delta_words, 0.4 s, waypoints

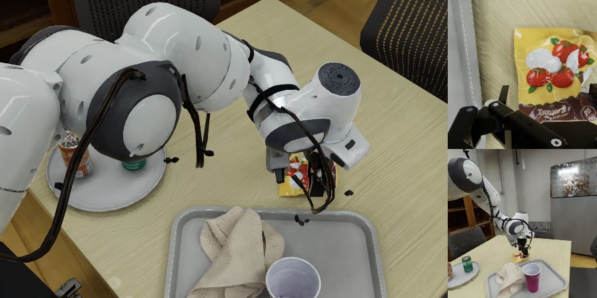R 185 933 726, 1 98 20, 2 -20 98, 86. Camera 977, 0 76 65, 100 0 0

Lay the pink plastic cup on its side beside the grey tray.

R left 20 up 77 near 68 tipnear 2 cw 15 tipleft 1 close 34
